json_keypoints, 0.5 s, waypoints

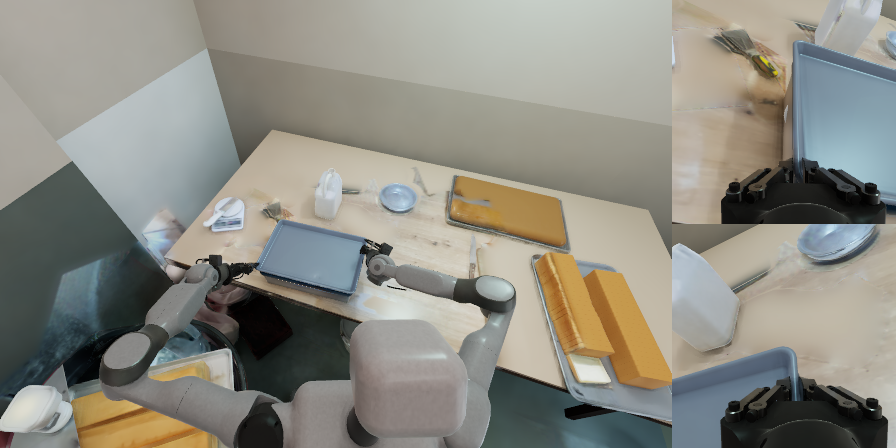R 695 -97 130, 76 8 -64, -26 -87 -41, 12. L 609 376 133, 63 -43 -65, -26 -90 34, 12. Camera -73 71 1213, 64 -3 -77, -2 -100 2
{"right": {"points": [603.4, -106.3, 206.6, 699.2, -83.4, 136.3, 691.0, -111.0, 123.3]}, "left": {"points": [533.2, 426.9, 210.7, 604.9, 361.3, 138.6, 613.2, 390.1, 127.8]}}

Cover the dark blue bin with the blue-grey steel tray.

{"right": {"points": [603.4, -106.1, 202.9, 701.8, -70.7, 137.4, 687.4, -121.5, 113.7]}, "left": {"points": [532.3, 427.3, 207.1, 600.8, 350.2, 139.1, 616.0, 403.1, 119.5]}}
